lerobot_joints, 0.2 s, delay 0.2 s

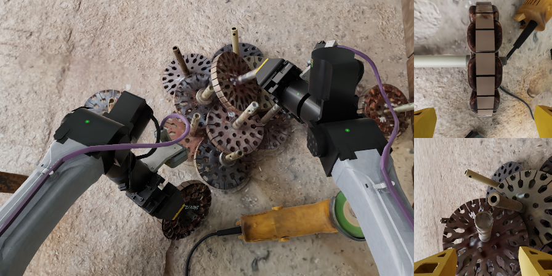R joints 13 97 77 -19 -12 48, 465 -106 209, 69 38 -62, -21 -72 -67, 47. L joints -18 94 72 -76 29 15, 221 91 139, -25 -43 -86, -46 -73 50, 76. Camera 145 -5 788, 30 3 -95, 9 -100 0
{"right_j1.pos": 12.9, "right_j2.pos": 97.1, "right_j3.pos": 77.0, "right_j4.pos": -19.3, "right_j5.pos": -12.3, "right_j6.pos": 48.3, "right_grip.pos": 50, "left_j1.pos": -18.5, "left_j2.pos": 93.7, "left_j3.pos": 72.5, "left_j4.pos": -75.8, "left_j5.pos": 29.3, "left_j6.pos": 15.0, "left_grip.pos": 82}

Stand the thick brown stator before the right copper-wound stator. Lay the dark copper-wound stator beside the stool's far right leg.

{"right_j1.pos": 14.5, "right_j2.pos": 103.6, "right_j3.pos": 77.8, "right_j4.pos": -11.2, "right_j5.pos": -10.8, "right_j6.pos": 49.3, "right_grip.pos": 38, "left_j1.pos": -23.1, "left_j2.pos": 93.3, "left_j3.pos": 63.2, "left_j4.pos": -61.7, "left_j5.pos": 31.8, "left_j6.pos": 8.3, "left_grip.pos": 68}
